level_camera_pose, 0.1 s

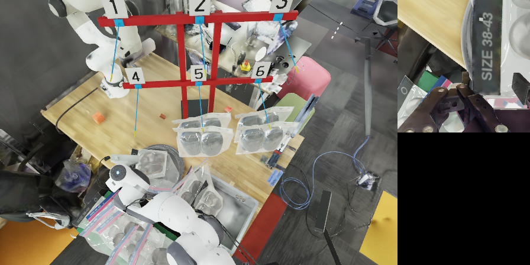R -366 1323 488, -12 94 31, 99 13 -1, 57. Camera 1439, 1 86 50, 100 -1 0
R408831372488594531599513499057

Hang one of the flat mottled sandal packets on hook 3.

R407836374487594531599514499056
